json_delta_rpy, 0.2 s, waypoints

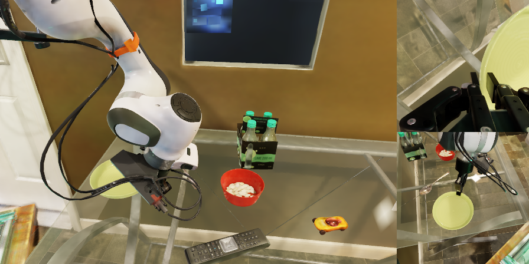R 413 195 24, -24 42 -88, -45 75 48, 17. Camera 341 -380 543, 33 79 -52, 93 -38 1

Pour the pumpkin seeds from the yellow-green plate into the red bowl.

{"arm": {"position": {"x": 4.5, "y": -11.5, "z": 42.4}, "rotation": {"roll": 0.1, "pitch": 0.7, "yaw": 0.3}, "grip": 0.65}}
